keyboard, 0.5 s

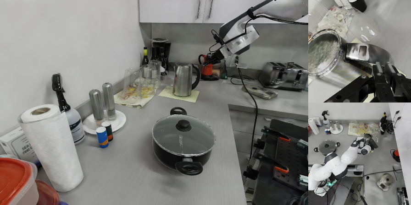R 362 260 1055, -52 66 54, 85 40 34, 10. Camera 491, 0 47 88, 100 -1 0

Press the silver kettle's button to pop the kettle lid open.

> a11 r7 w11 x10
